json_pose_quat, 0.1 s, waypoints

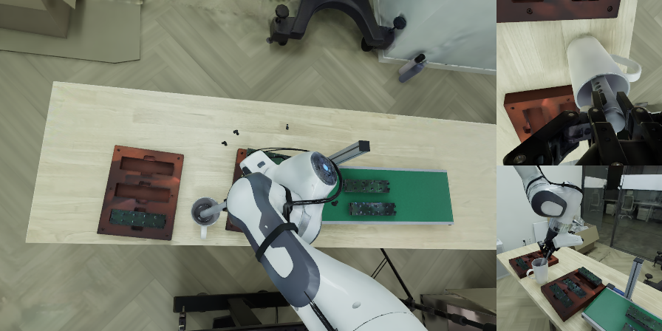R 511 108 191, -13 40 -91, -97 13 19, 22. Camera 454 204 1004, 20 -18 -96, -3 -98 18
{"arm": {"position": [0.511, 0.108, 0.191], "rotation": [0.084, -0.629, 0.747, 0.200], "gripper": 0.022}}

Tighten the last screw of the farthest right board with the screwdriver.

{"arm": {"position": [0.513, 0.110, 0.189], "rotation": [0.087, -0.630, 0.747, 0.193], "gripper": 0.006}}
